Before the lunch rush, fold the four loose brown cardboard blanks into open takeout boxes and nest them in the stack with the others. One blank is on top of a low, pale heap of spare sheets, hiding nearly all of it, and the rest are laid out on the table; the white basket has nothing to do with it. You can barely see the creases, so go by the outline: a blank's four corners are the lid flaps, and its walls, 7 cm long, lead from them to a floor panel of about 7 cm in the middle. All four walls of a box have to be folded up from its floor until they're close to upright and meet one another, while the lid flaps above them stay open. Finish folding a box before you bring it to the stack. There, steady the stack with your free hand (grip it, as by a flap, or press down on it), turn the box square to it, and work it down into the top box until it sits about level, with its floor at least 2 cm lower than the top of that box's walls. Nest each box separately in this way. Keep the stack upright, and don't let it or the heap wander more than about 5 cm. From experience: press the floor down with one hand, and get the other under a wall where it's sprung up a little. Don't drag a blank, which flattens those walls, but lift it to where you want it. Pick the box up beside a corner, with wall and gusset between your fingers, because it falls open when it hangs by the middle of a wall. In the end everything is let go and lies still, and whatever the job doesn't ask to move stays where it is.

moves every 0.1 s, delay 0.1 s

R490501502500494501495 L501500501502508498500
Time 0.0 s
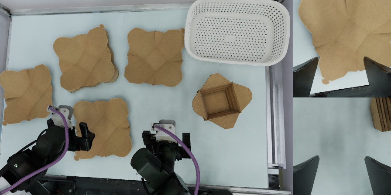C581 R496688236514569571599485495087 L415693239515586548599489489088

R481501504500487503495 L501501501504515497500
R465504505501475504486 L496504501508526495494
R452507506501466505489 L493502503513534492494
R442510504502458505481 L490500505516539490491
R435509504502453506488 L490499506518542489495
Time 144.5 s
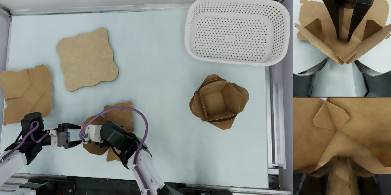C581 R434716232426566510517504599024 L417707235596527509510495401041

R542434519508497518511 L501495505505500500500
R543434526513497526523 L500495505504500500500
R542440527516495531515 L500495505504500500500
R536453525518495531521 L500496504504500500500
R528462527520496530510 L500497504503500500500
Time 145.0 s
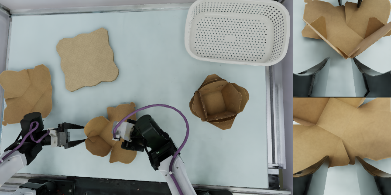C581 R462710233419558511522512597052 L417706236596527509510497401041

R510467525523496527510 L500498503
R497469525525496525500
R487473524526495523505
R485478524524496521500
R484479525522497520505
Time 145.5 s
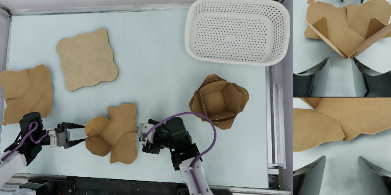C581 R469714232411543514521512597063 L417705236596527510510499401041

R483479526521499519500
R484485522517500515500
R486491519513502512500
R489493516509503509500
R491496513505504506500
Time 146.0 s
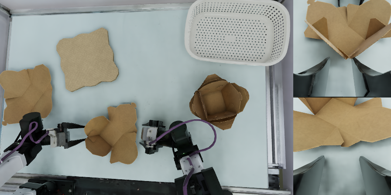C581 R466716234405527515515501599066 L417705236596527510510499401041

R493495512502504503500
R495495511500504502500
R495495511500504501500
R495495511500504501500
R495495511500504501500
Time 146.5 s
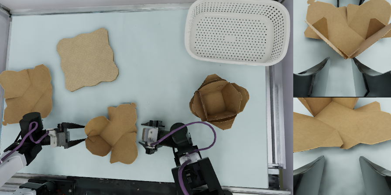C581 R465716234404523515515499599067 L417705236596527510510499401041

R495495511500504501500
R496495511501503500500
R496496510501503500500
R496496510502503500500
R497496509
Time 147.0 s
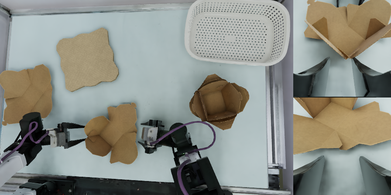C581 R464716235404523516517501599067 L417705236596527510510499401041

R499496508
R500497506
R500497506
R500497505
R500497504
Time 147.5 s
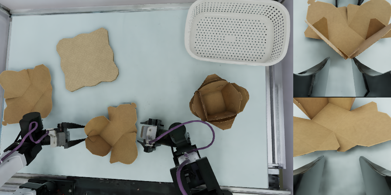C581 R464716236404524518519501598067 L417705237596527510510499401041

R500497503
R500497502
R500497501
R500497501
R500497501
R500497501
R500498501
R499498501
R499498500
R499498500
R499498501
R500498501
R499498499 L502501499499500502500
R499498498501499501500 L503503499498499505500
R498498495 L508503497498500509500
R497498492501498501500 L511504496498500513500
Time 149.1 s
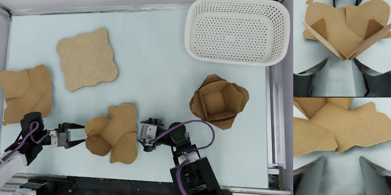C581 R464716236405524519519501598067 L419706235596528507508498400041

R494499490 L511501497499500514500
R491499487 L510499499501499513500
R486501486499497499500 L505500501501498511500
R483502486498498498500 L501501502501497508500
R482501488496499495500 L498501504500496506500
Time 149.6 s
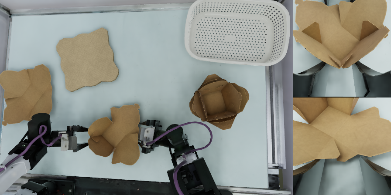C581 R461716234405525518518499598067 L424705232593538502503499400041

R482499489495499493500 L496501505501496505500
R483494492495499492500 L496500505501497504500
R483489495497500493500 L497499505502497503500
R481485497499499496500 L497498505502497503500
R479481498 L498499505502498502500
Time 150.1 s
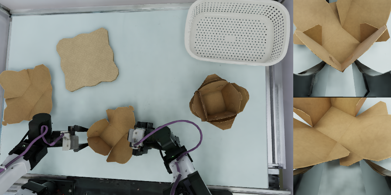C581 R455715232407533517518501598067 L424706233592540503505498400041

R477481498502499502500 L498499503
R477480499502499505500
R476479499502499507487 L500500502
R475477501503499509487 L501499502501500499500
R475476503504499509476 L504498503502500497500
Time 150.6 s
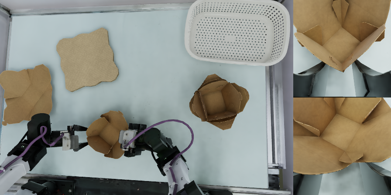C581 R450713231408535516518502598060 L424705234591541505506499400041

R476479502504498509485 L506499503502500495500
R481483502503498507489 L507501501501500495500
R484486501503498506500 L506504497500501495500
R487486501503498506500 L505507493498501496500
R488486500503497506500 L503508491497502497500
